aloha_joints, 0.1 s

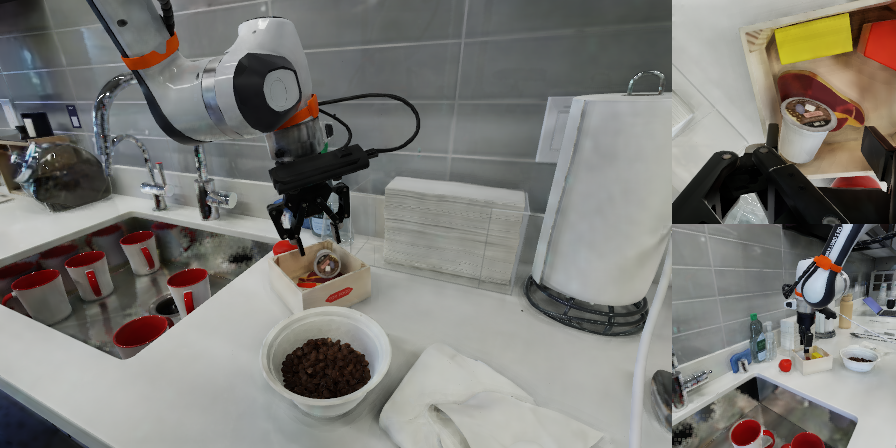R joints 1 9 -9 -142 -11 159 -46, 507 -75 83, 13 -11 -99, -73 66 -17, 62. Camera 54 -351 353, 81 43 -40, 46 -89 -3
[0.025, 0.163, -0.159, -2.481, -0.194, 2.779, -0.804, 0.71]

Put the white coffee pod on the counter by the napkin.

[0.037, 0.165, -0.172, -2.484, -0.220, 2.781, -0.775, 0.71]
